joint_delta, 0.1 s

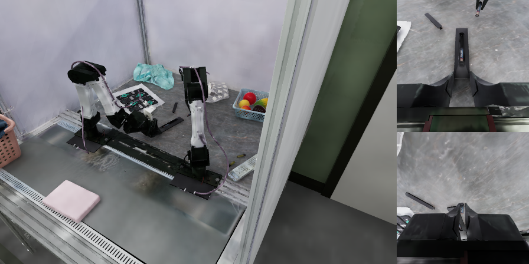R joints 32 113 87 -51 14 66, 356 -101 62, 30 -11 -95, -58 -81 -9, 9. L joints -80 96 23 34 -53 -32, 177 27 20, 87 -32 -38, -35 -94 -1, 44. Camera -712 -644 902, 70 33 -64, 43 -90 0

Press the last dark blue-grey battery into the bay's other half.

R579459487520561515491 L500500500500500500456
